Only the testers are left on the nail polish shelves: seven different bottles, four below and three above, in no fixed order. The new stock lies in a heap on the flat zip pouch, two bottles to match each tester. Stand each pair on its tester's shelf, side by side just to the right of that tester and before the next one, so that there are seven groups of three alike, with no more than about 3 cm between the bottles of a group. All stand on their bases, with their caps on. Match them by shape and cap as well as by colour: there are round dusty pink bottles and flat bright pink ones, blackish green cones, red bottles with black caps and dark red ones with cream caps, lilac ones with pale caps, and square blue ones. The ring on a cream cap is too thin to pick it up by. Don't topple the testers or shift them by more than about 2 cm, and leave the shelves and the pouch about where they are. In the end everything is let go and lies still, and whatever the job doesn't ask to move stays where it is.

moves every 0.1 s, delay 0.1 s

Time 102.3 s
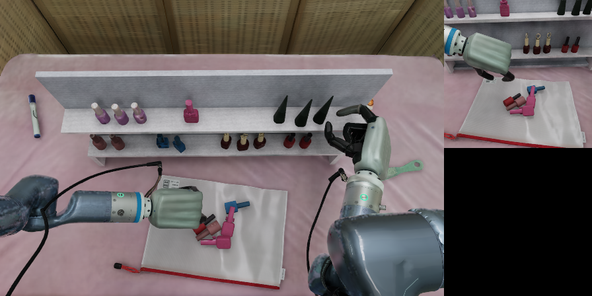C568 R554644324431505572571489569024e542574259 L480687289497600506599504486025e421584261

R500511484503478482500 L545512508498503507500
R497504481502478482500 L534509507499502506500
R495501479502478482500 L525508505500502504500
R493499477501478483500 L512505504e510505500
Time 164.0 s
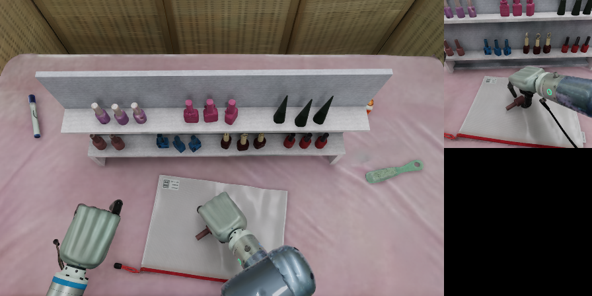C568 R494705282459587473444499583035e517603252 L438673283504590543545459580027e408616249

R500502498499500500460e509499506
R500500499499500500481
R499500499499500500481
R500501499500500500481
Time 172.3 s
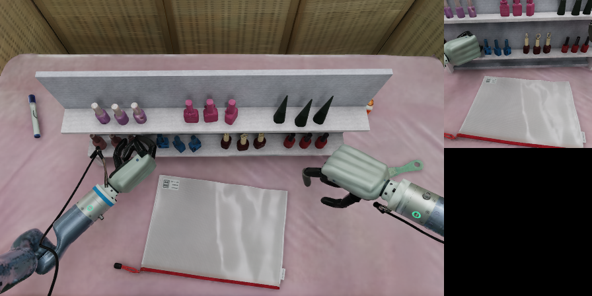C568 R548661294442571460430482569035e579578253 L444679330473538589596501529023e409620247

L503482481498499498500
L502480475496499496500
L490487474488498491508
L477496476481497488508
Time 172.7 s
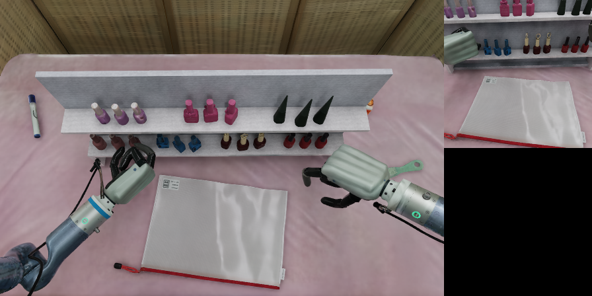C568 R548661294442571460430482569035e579578253 L444672320474547585595497530025e402608249

L469500480479496489506
L471502482479497489500
L473501485480498489500
L474500486480498489500
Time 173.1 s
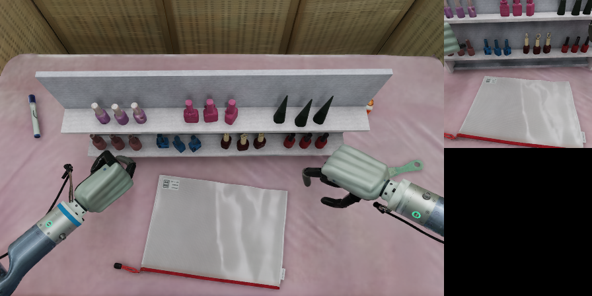C568 R548661294442571460430482569036e579578253 L434673313481572567593491536027e395597248

L478499488484498491500
L482499489487499493500
L490499494493500497500
L495498500
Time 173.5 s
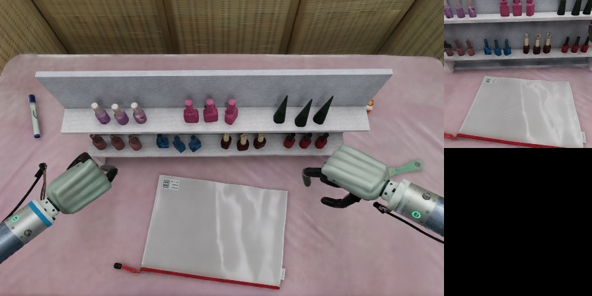C568 R548661294442571460430482569036e579578253 L426673308490587548591488541027e392588246

hold
hold
hold
hold
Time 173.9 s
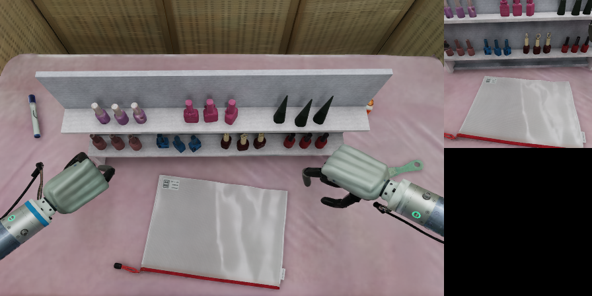C568 R548661294442571460430482569036e579578253 L426673308490587548591488541027e392588246

hold
hold
hold
hold
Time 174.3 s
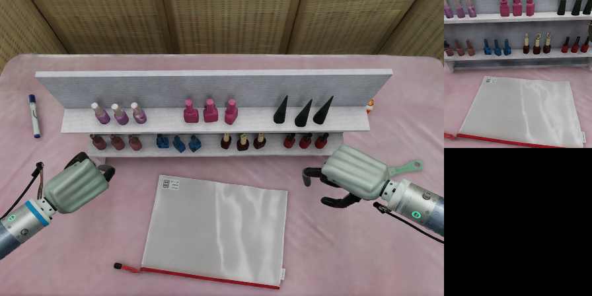C568 R548661294442571460430482569036e579578253 L426673308490587548591488540027e392588246

hold
hold
hold
hold
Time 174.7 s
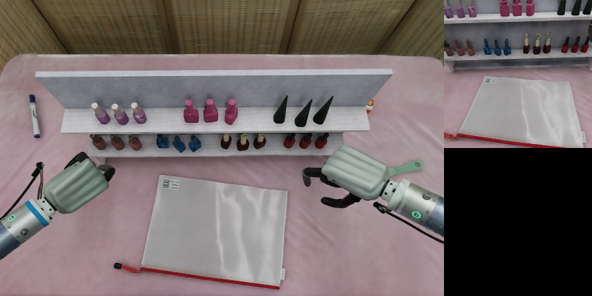C568 R548661294442571460430482569036e579578253 L426673308490587548591488540027e392588246

hold
hold
hold
hold
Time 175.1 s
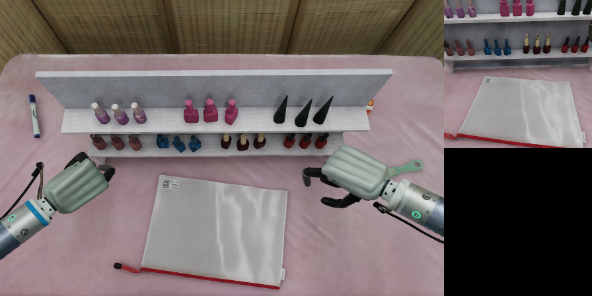C568 R548661294442571460430482569036e579578253 L426673308490587548591488540027e392588246

done
